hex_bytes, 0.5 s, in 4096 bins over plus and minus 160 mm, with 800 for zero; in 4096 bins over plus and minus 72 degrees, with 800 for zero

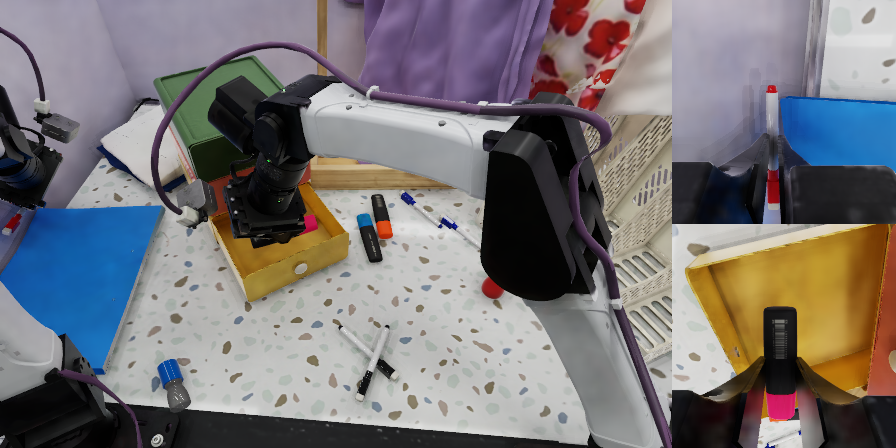R -84 475 405, -34 93 11, -33 -23 92, 26. L -527 507 499, -41 74 53, 87 50 -3, 8. Camera 568, 1 75 66, 100 -2 0

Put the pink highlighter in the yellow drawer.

74C814A6982A7E0809FFF800800800800800800FFF
